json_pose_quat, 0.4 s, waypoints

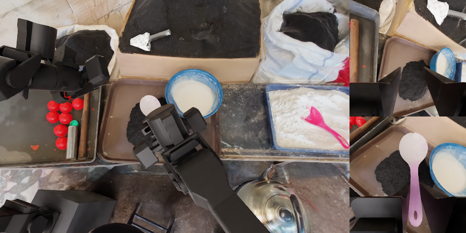R 331 47 118, 48 41 -77, 76 -64 14, 12. L 396 261 155, 50 -29 -81, 35 -79 50, 40. Camera 176 -31 628, 36 11 -92, 29 -96 0
{"right": {"position": [0.331, 0.047, 0.118], "rotation": [0.081, -0.843, -0.419, -0.327], "gripper": 0.012}, "left": {"position": [0.396, 0.261, 0.155], "rotation": [0.214, 0.922, 0.238, 0.217], "gripper": 0.040}}

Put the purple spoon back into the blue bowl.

{"right": {"position": [0.432, -0.028, 0.130], "rotation": [-0.013, -0.866, -0.428, -0.259], "gripper": 0.000}, "left": {"gripper": 0.041}}
